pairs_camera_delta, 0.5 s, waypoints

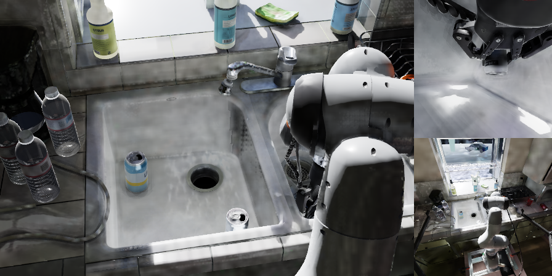R 269 208 1263, -20 87 44, 79 -12 60, 56. Camera 890, 0 -71 -71

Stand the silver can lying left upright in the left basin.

position x=+37 y=-122 z=-129 rotation rx=-4.0 ry=-0.7 rz=-3.6 grip=-1
